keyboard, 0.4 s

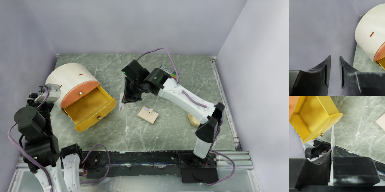R -65 695 400, -49 82 30, 87 48 9, 3. L -396 583 333, -44 9 90, 71 64 28, 19. Camera 948, 3 85 52, 100 -4 0

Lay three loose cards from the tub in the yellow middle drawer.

R> a54 f5 w4 x3
